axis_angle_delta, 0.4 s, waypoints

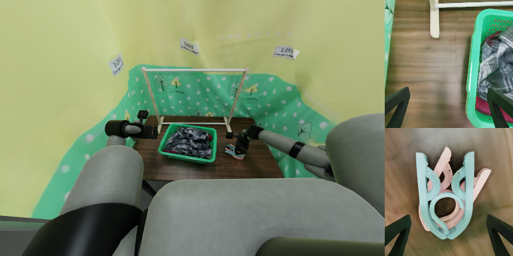R 465 -256 54, 3 7 -100, 90 -44 -1, 89. L 475 300 211, 61 -5 -79, -7 -100 1, 89. Base. Camera 63 58 676, 69 -1 -72, -1 -100 0

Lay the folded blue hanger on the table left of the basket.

right position: -0.3 0.7 -3.0; rotation: 0.06 0.12 0.99 0.6; gripper: 9.0
left position: 0.0 0.0 0.0
base: 0.0 0.0 0.0
